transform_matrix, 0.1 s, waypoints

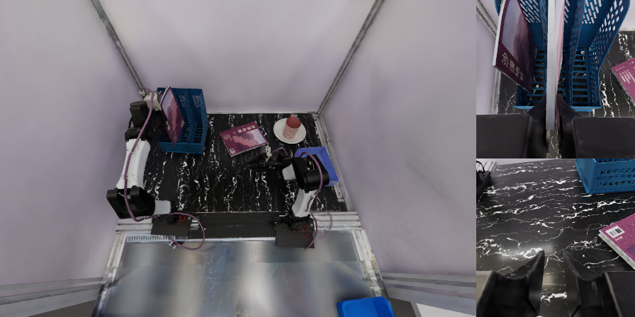R 279 -70 107, 5 100 -4, 100 -5 -4, 23. L 400 353 310, 91 2 -42, 3 -100 2, 6. Camera -189 -31 975, 50 2 -86, 5 -100 1
right matrix: 0.043 0.998 0.052 0.279 0.042 -0.054 0.998 -0.070 0.998 -0.041 -0.044 0.107; gripper: 0.023
left matrix: 0.420 0.026 0.907 0.400 0.026 -1.000 0.017 0.353 0.907 0.017 -0.421 0.310; gripper: 0.006

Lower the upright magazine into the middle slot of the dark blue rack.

right matrix: 0.037 0.998 0.046 0.279 0.037 -0.047 0.998 -0.070 0.999 -0.035 -0.039 0.107
left matrix: 0.388 0.039 0.921 0.432 0.035 -0.999 0.027 0.354 0.921 0.022 -0.389 0.329; gripper: 0.000
